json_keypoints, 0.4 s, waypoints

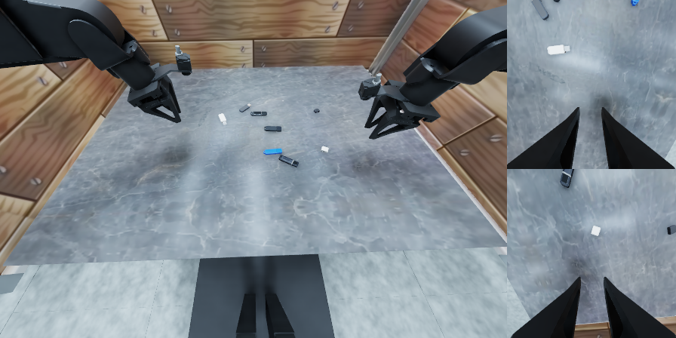R 475 -274 105, 2 14 -99, 99 -10 0, 35. L 523 225 119, 7 -23 -97, -97 -26 0, 32. Base. Camera 218 24 367, 49 0 -87, -1 -100 -1
{"right": {"points": [473.5, -290.3, 224.0, 448.2, -271.2, 105.1, 502.5, -276.7, 105.2]}, "left": {"points": [515.1, 252.0, 235.8, 497.9, 217.9, 119.1, 548.3, 231.5, 119.3]}, "base": [0.0, 0.0, 0.000]}

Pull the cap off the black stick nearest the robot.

{"right": {"points": [473.4, -290.4, 223.9, 448.1, -271.2, 105.0, 502.4, -276.6, 105.1]}, "left": {"points": [515.0, 252.0, 235.8, 498.1, 217.9, 119.1, 548.2, 231.5, 119.3]}, "base": [19.5, 0.7, 0.000]}
